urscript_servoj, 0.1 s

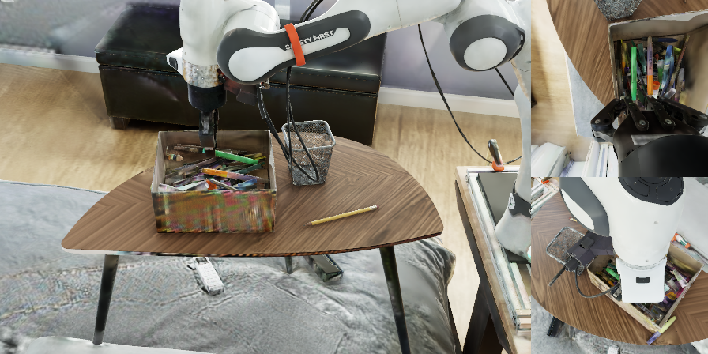R joints 15 30 -19 -78 10 108 -2, 708 7 94, 0 0 -100, 3 100 0, 27. Camera 600 1157 960, 0 -77 -63, -100 0 1
servoj([0.2612, 0.5186, -0.3348, -1.3582, 0.1665, 1.8779, -0.0307])
rq_move(177)

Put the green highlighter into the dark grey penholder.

servoj([0.2598, 0.5198, -0.3331, -1.3679, 0.1705, 1.8892, -0.0348])
rq_move(178)
